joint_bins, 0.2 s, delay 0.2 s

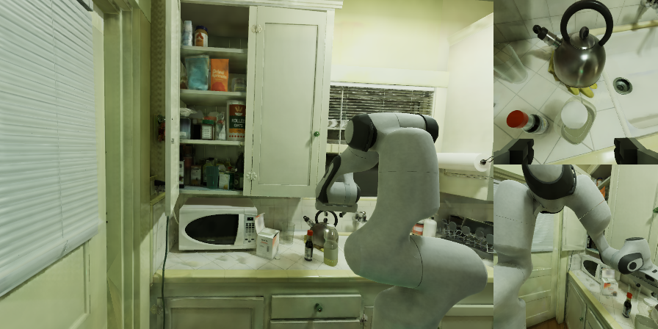R joints -37 10 3 -129 -1 165 44, 515 -344 285, 37 -24 -90, -54 -84 1, 63. Camera -246 510 600, 91 -40 -6, -40 -92 4

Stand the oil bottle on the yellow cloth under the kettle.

done
